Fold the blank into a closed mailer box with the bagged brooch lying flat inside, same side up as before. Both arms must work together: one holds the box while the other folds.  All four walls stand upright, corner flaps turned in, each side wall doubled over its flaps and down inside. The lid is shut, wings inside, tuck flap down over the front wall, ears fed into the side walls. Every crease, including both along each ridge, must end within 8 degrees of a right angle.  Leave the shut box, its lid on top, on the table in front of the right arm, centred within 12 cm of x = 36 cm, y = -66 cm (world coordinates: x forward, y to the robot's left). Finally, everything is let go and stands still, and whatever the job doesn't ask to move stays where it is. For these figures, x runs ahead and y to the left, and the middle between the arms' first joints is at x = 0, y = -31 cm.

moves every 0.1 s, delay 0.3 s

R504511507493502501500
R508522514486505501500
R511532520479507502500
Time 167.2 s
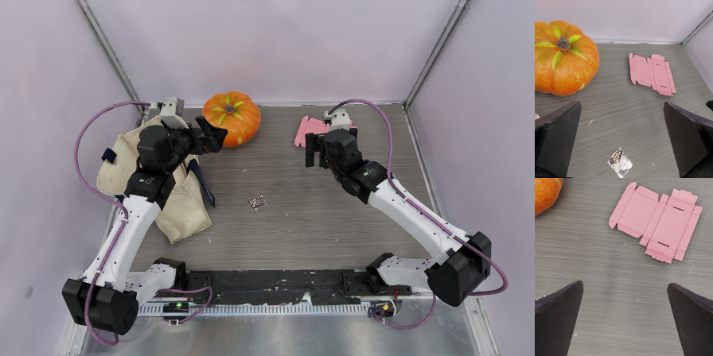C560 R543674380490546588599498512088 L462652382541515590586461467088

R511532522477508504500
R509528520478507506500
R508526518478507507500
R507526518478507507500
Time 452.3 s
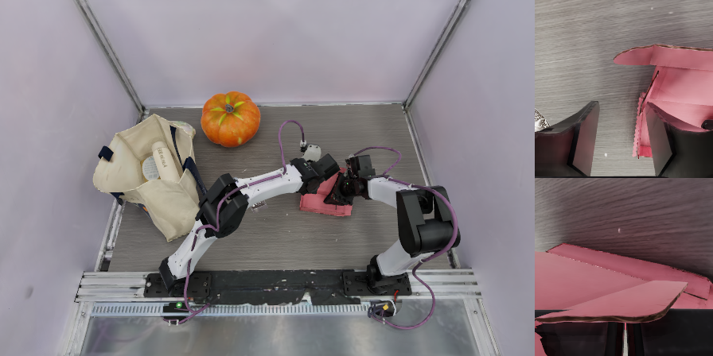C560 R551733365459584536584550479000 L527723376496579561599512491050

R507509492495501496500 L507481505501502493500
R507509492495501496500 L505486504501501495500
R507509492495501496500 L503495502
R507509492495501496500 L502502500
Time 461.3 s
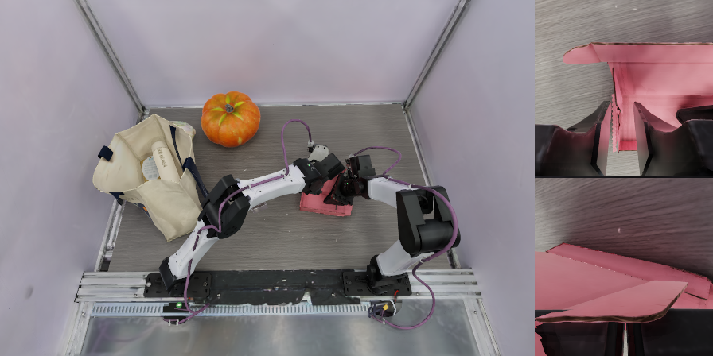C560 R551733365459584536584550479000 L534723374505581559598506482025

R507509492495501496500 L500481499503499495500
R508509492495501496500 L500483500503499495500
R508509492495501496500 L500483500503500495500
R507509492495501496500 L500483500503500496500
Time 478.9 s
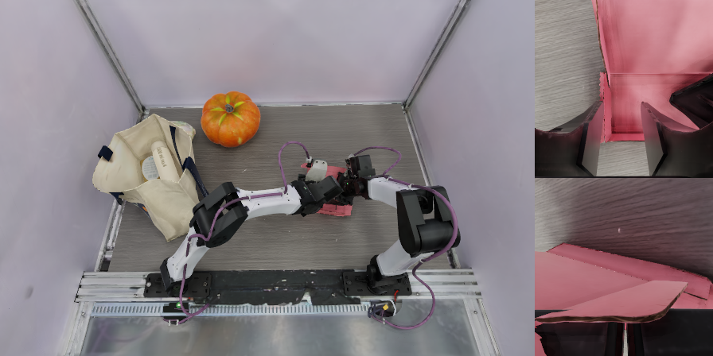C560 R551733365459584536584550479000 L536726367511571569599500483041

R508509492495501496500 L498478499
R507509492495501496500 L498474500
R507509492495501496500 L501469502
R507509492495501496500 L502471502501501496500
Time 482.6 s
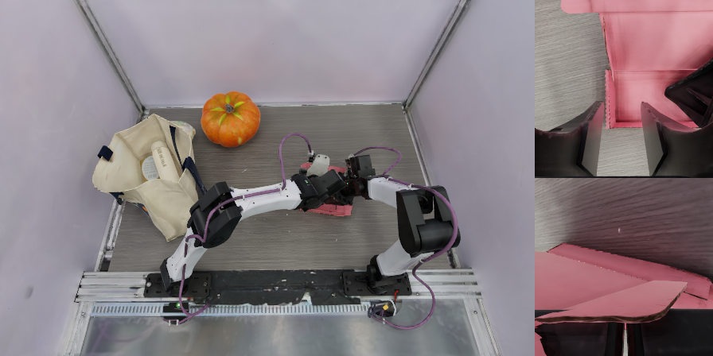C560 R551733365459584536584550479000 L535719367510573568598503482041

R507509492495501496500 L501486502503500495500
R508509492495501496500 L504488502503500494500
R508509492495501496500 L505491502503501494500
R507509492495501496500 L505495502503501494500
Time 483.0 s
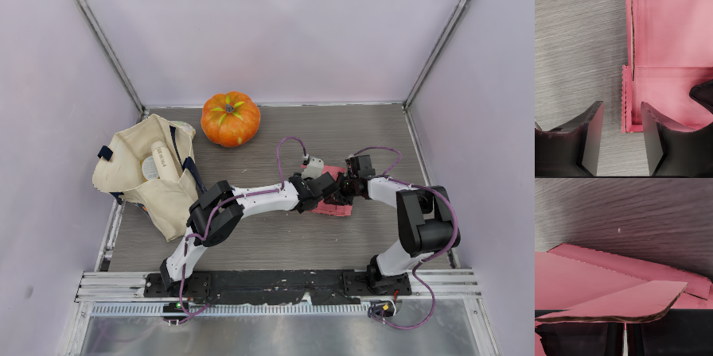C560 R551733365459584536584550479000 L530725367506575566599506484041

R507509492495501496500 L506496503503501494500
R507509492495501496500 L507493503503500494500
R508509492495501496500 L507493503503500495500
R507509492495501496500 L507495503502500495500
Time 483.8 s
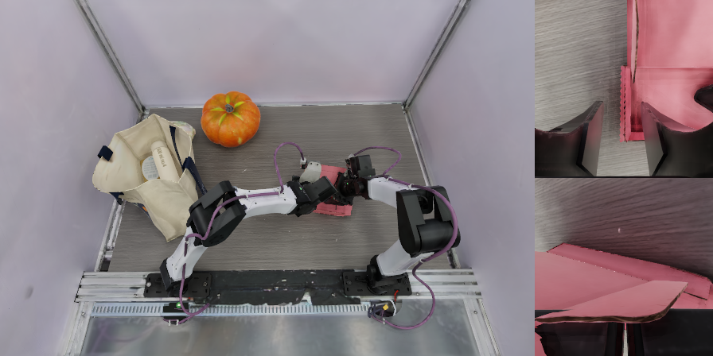C560 R551733365459584536584550479000 L530729367508573567599503484041

R508509492495501496500 L504502501
R507509492495501496500 L503503501
R507509492495501496500 L503504500
R507509492495501496500 L502503500
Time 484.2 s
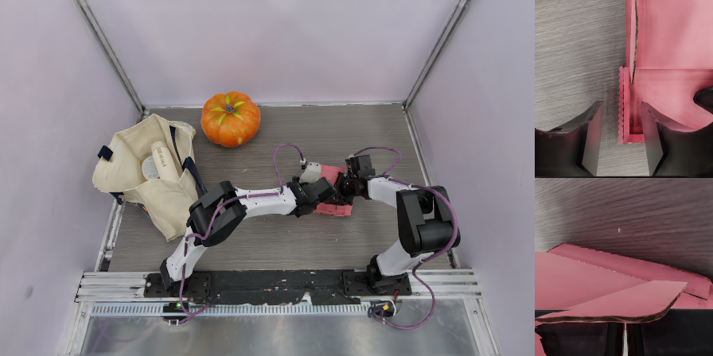C560 R551733365459584536584550479000 L530730367509573568599502484041

R508509492495501496500 L502502500
R507509492495501496500 L502501500
R507509492495501496500 L502500500
R507509492495501496500 L502500500
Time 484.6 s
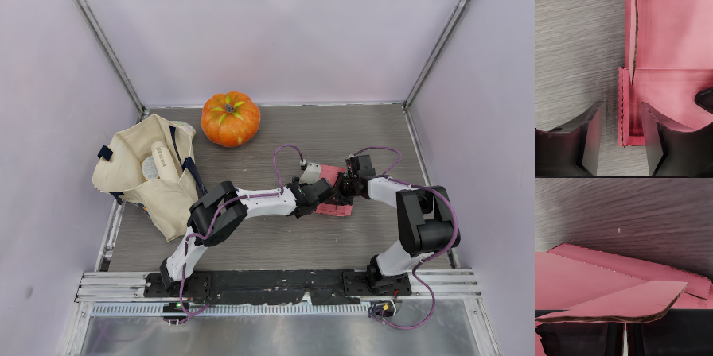C560 R551733365459584536584550479000 L530731367509573568599502484041

R507509492495501496500
R507509492495501496500
R507509492495501496500
R507509492495501496500
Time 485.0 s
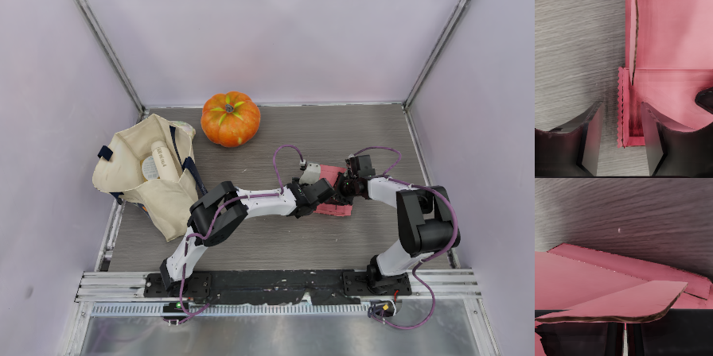C560 R551733365459584536584550479000 L531731367510573568599502484041

R507509492495501496500
R507509492495501496500
R508509492495501496500 L501500500500500500469
R507509492495501496500 L500500500500500500469
R507509492495501496500 L500500500500500500477
R507509492495501496500
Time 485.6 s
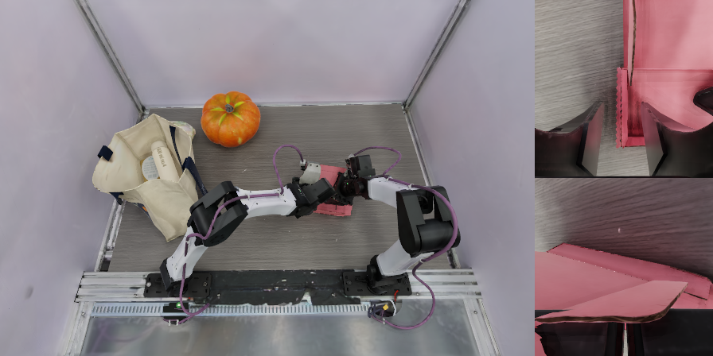C560 R551733365459584536584550479000 L531731367510573568599501484037

R507509492495501496500 L502499500
R508509492495501496500 L502499500
R508509492495501496500 L502499500
R507509492495501496500 L502499500
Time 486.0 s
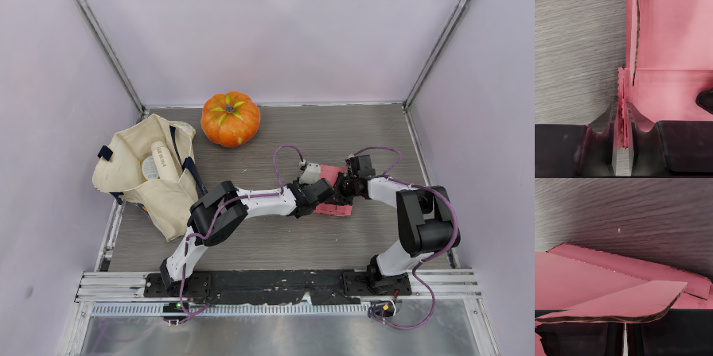C560 R551733365459584536584550479000 L530731367509573568599502484010

R507509492495501496500 L502499500
R507509492495501496500 L502499500
R507509492495501496500 L502499500
R507509492495501496500 L502499500
R507509492495501496500 L502499500
R507509492495501496500 L502499500
R507509492495501496500 L502499500
R507509492495501496500 L502499500
R507509492495501496500
R507509492495501496500
R507509492495501496500
R508509492495501496500
R507509492495501496500
R507509492495501496500
R507509492495501496500
R507509492495501496500
R507509492495501496500
R508509492495501496500
R507509492495501496500
R507509492495501496500
R507509492495501496500
R508509492495501496500
R507509492495501496500
R507509492495501496500
R507509492495501496500
R507509492495501496500
R507509492495501496500
R507509492495501496500
R507509492495501496500
R507509492495501496500
R506504493499497496500
R504499494502494495500
R503495495503494495500
R502491496503496495500
R502485496504499496500
R501479496505501497500 L498499501
R502472497510504498500 L496500501
R502466499515506499500 L494500500501500503500
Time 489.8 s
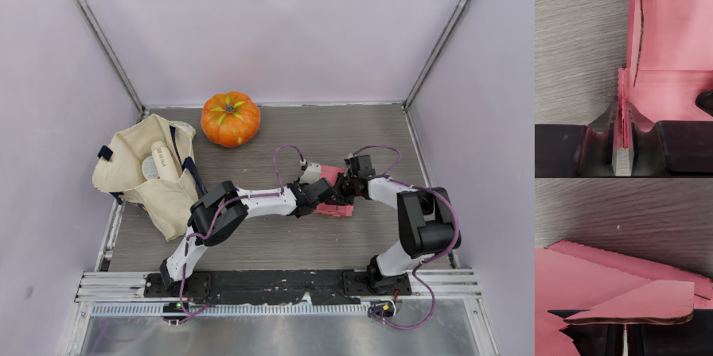C560 R552733364461585535586547483000 L531731367511573567599500484010

R505464499519508500500 L494501499501500503500
R508464498521510500500 L494501499501500503500
R520469499520510500500 L493501500501500503500
R530474500518509501500 L493501500501500503500
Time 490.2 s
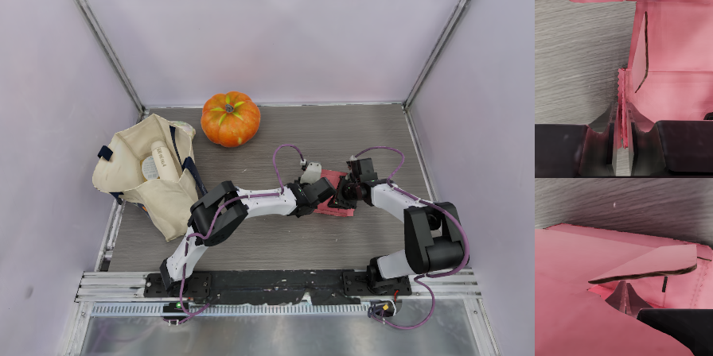C560 R554729360465585540588544484000 L532731367512573568599499484009

R525479506513507502500 L493501500501500503500
R528486511509504501500 L494501500501500503500
R522490513506499502500 L494501499
R522492514506497503500 L495502499
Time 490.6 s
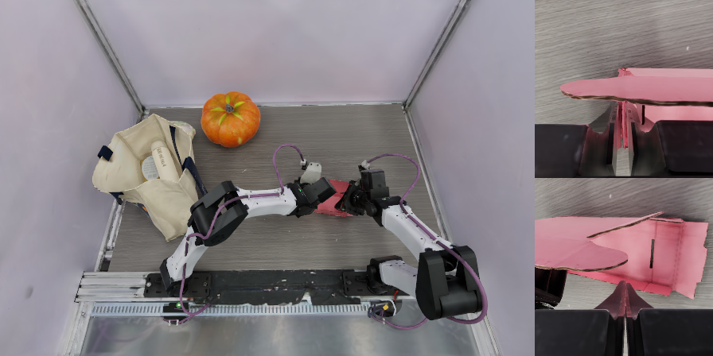C560 R561723356472578555588544482000 L532731367512573568599499484009

R518489515507496503500 L496502499
R509487518507494503500 L497500499
R504484522507493503500
R503483525506493503500
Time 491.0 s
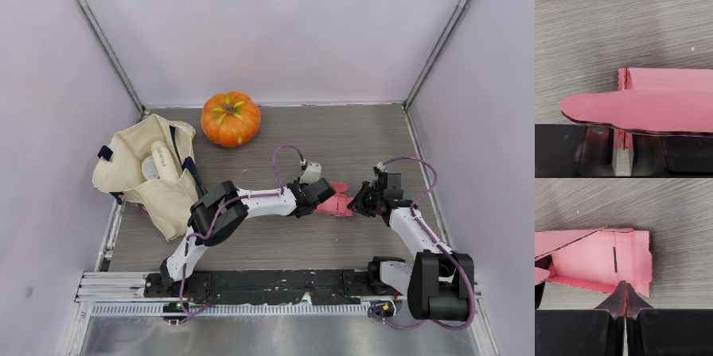C560 R572725356476579556587543476000 L531731368510572569599501484009

R504479528507495503500 L501498500
R504477529509496503500 L501497500
R503478527508496503500 L501498500
R503480525508496503500 L501498500
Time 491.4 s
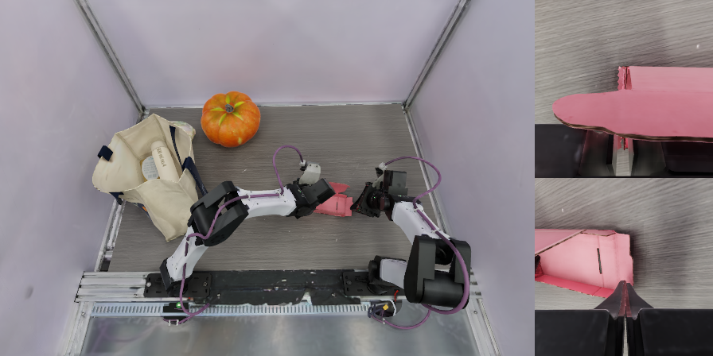C560 R574728357472581551587543478000 L530732367510572568599502484009

R503480525508497503500 L501498500
R502480523508497503500 L501498500
R500479521509498503500 L501498500
R499478520509498502500 L501498500
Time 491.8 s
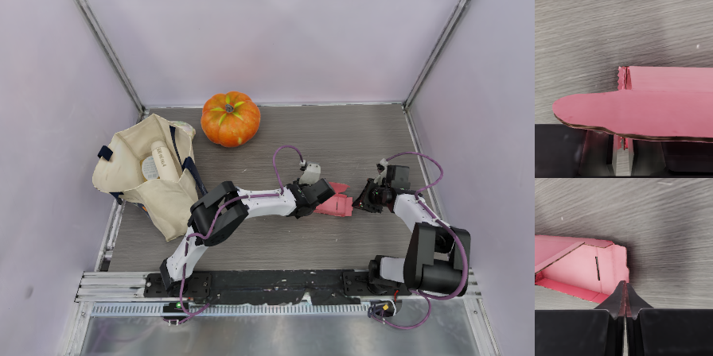C560 R575728359471582549588544479000 L530732367510572568599502484009

R499478520510498502500 L501498500
R499478520510499502500 L501498500
R499478520510499502500 L501498500
R499480519509499502500 L501498500
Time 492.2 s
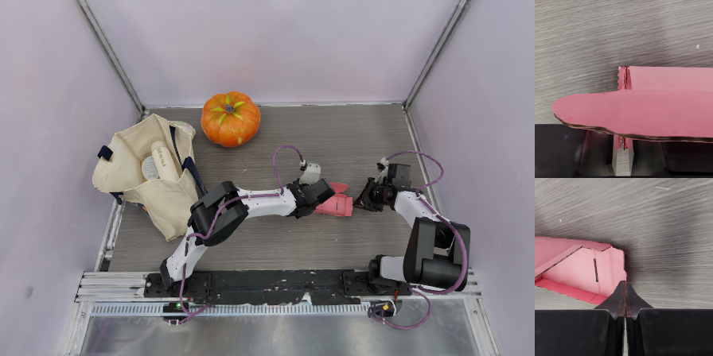C560 R575728360470582548588544480000 L530732367510572568599502484009

R500484514507499502500 L500498500
R500490510506500501500 L501498501
R500494505504500500500 L501498501
R500498502 L501498500
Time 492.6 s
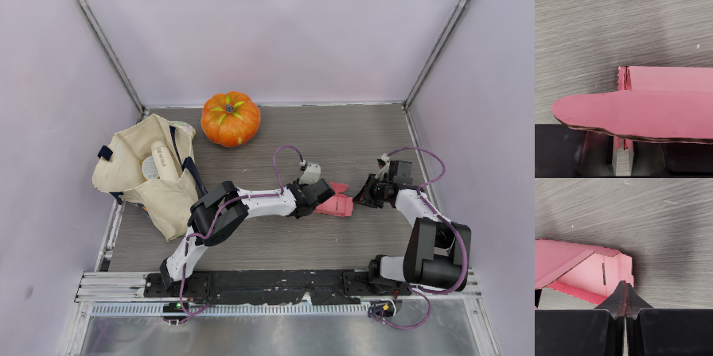C560 R575725363468580551587546483000 L530732367510572568599502484009

L501498500
R500503499 L501498500
R500504498 L501498500
R500504497 L501498500
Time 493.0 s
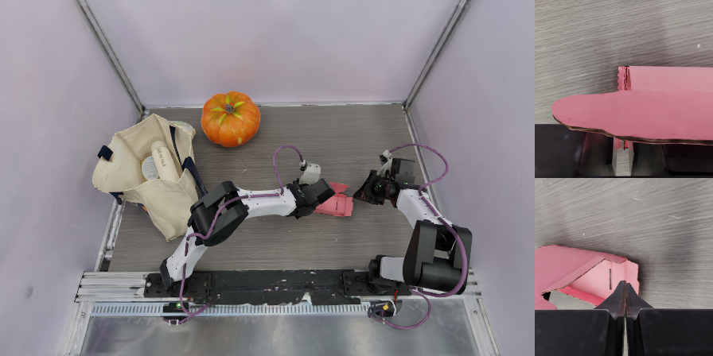C560 R575722365468577555587547485000 L530732367510572568599502484009

R500504497 L501498500
R500504497 L501498501
R500504497 L501498501
R500504497
R500504497
R500504498
R500504498
R500503498
R501503498
R501501499
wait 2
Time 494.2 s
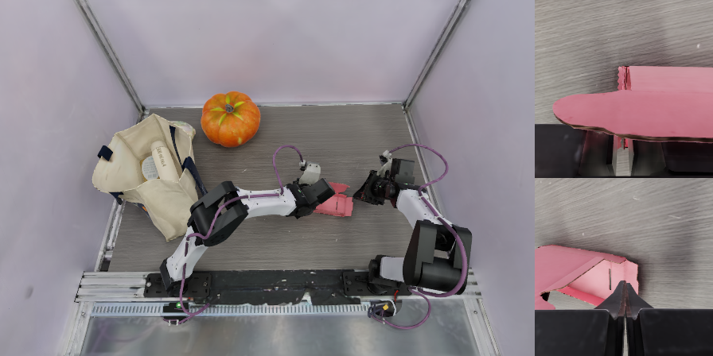C560 R575722365468577555587547485000 L530732367510572568599502484009

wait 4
R499499501504494498530
R498499501508487497530
R496498501511480495526
R494497501514476495500
R493496501516473495500
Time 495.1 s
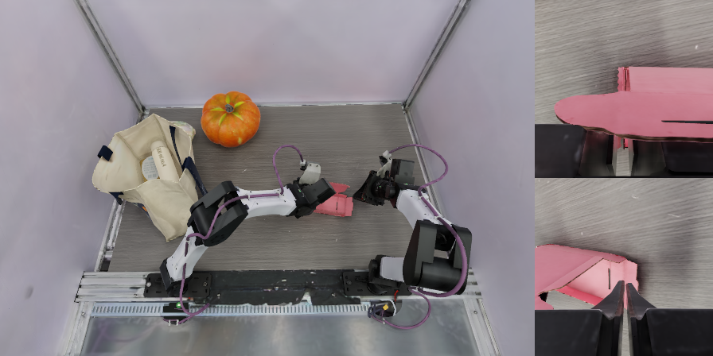C560 R575723365468577555587546486016 L531731367510572568599502484009

R492496502517472496500
R492496502517471496500
R491495502517471496500
R490495501518471495500
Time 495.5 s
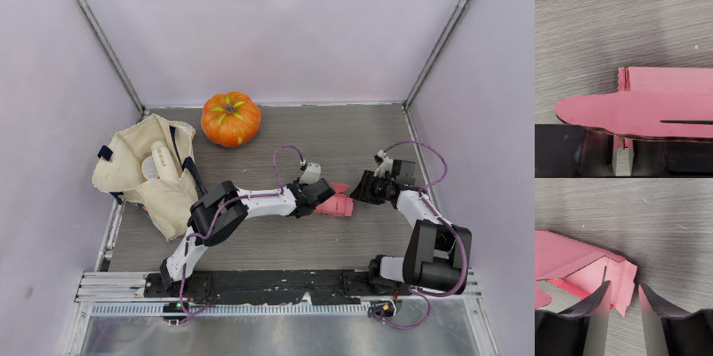C560 R575723365462574556591542507030 L531731367510572568599502484009

R490493501518471496500
R490493501518471496500
R490494501518471496500
R490493501518471496500
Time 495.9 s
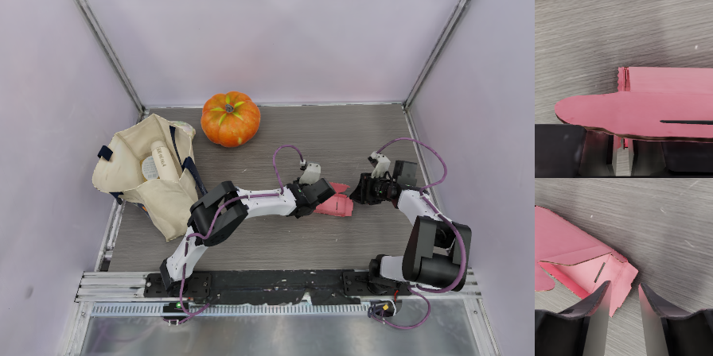C560 R574723365453569555588534533030 L531731367510572568599502484009

R490491501518470497500
R490489501517470497500
R490487502517471497500
R489486502518471497500
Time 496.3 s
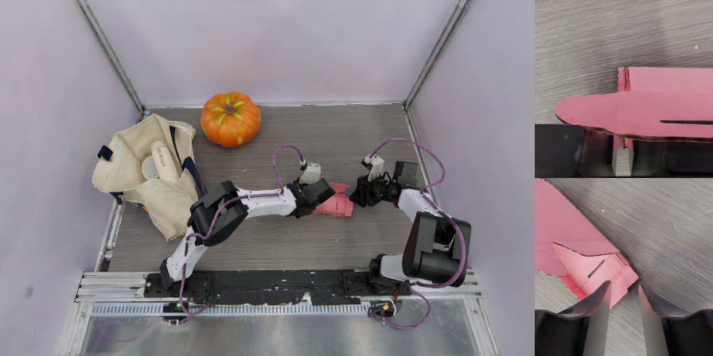C560 R573723365444564552579523557030 L531731367510572568599502484009

R489486501518471498500
R489488500517471498500
R490488500517471498500
R489487499517471499500
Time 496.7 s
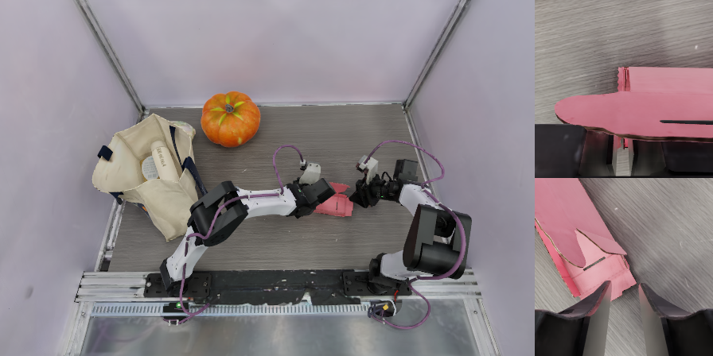C560 R572723365436562545563509577030 L531731367510572568599502484009

R489487498516471499500
R488487497516472500500
R488487496515472500500
R489488495511479502500
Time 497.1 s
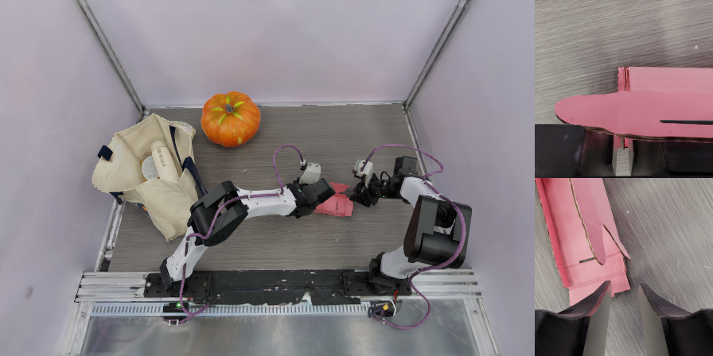C560 R572722366429561536541494591030 L531731367510572568599502484009

R489488496507486503500
R490488496504492505500
R491488496502496506500
R492488498501497506500
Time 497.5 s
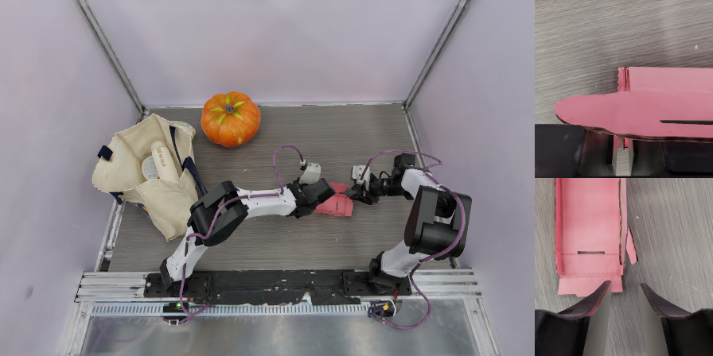C560 R571722366425561526518480596030 L531731367510572568599502484009

R492488498501498506500
R492488499500498506500
R495492499500500505500
R497495499
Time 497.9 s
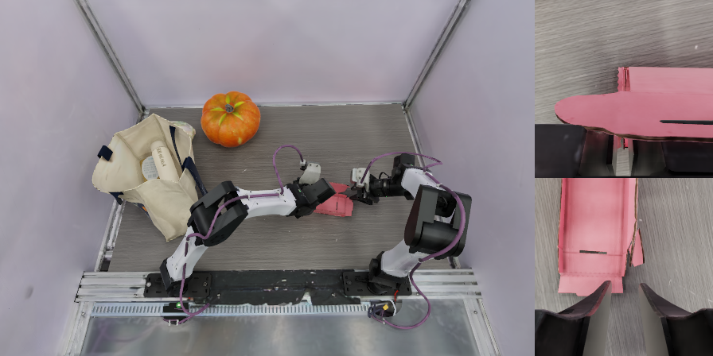C560 R570722366424560525515478596030 L531731367510572568599502484009

R498498499
hold
hold
hold
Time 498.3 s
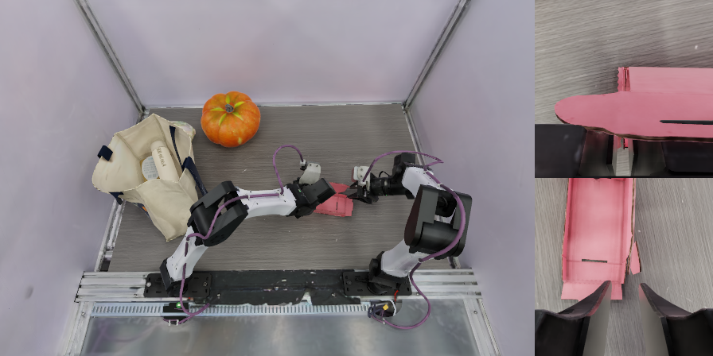C560 R569719366421556525515478596030 L531731367510572568599502484009

R498500502496501500500
R494500505492501500500
R490500505492501500500
R488501505494501500500
R488505501494501499500
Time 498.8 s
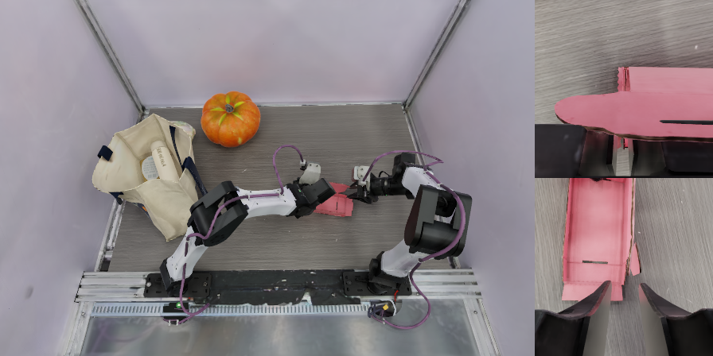C560 R568719366421556525516479597030 L531731367510572568599502484009

R491506503496501499500
R493506503
R494506503
R494506503
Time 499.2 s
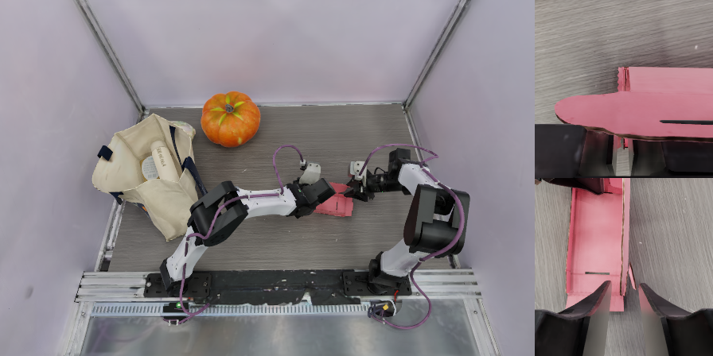C560 R565717367420555522516485598030 L531731367510572568599502484009

R494506502
R496506501
R498507500500501497500
R500507500500501497500
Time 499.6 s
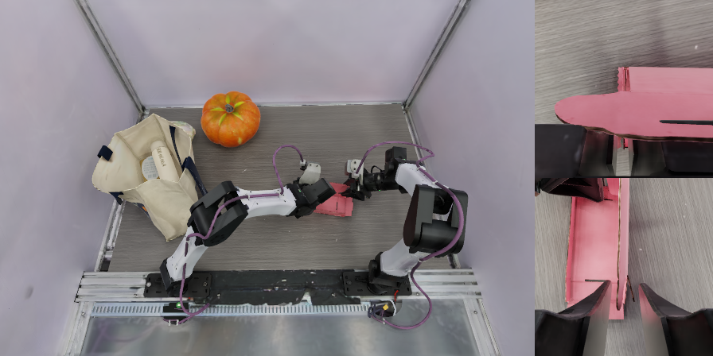C560 R562717367419555521516486598030 L531731367510572568599502484009

R501507499500501497500
R501506499500501497500
R501506499500500497500
R501506499501500497500
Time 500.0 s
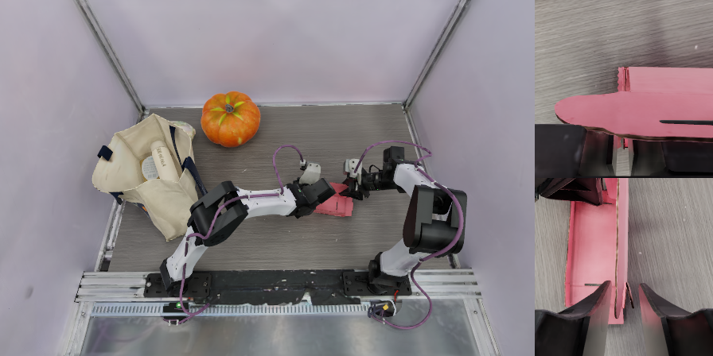C560 R561717368419555521517487598030 L531731367510572568599502484009

R502504500501500497500
R502504500
R502501501
hold
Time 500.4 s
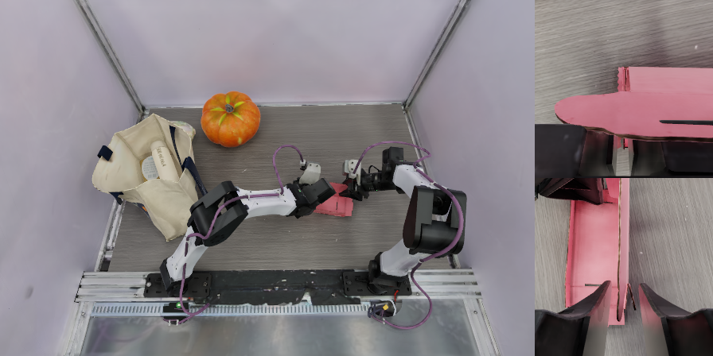C560 R561718367420556521517487598030 L531731367510572568599502484009

hold
hold
hold
R499500501500499500495 L500500500500500500495
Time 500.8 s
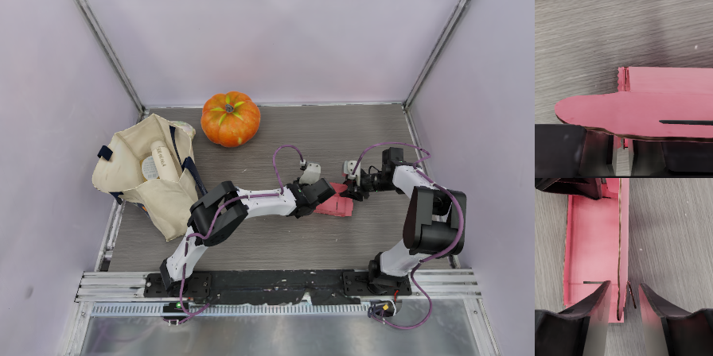C560 R562719368421557522517486598030 L531731367510572568599502484009

R499500502500499500495 L500500500500500500495
R499499502500499500494 L500500500500500500495
R500499502500499500494 L500500500500500500495
R500500502500499500495 L500500500500500500495
